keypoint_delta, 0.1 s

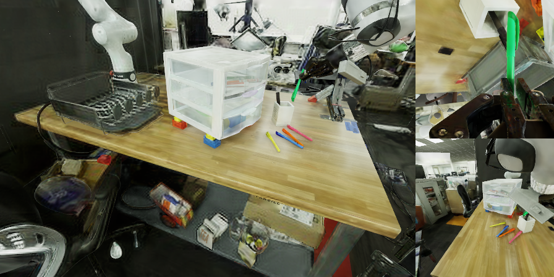R 396 224 826, -50 68 54, -86 -39 -31, 9. Camera 445, 1 54 84, 100 -1 0

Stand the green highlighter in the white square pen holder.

R486491509484484506502497504
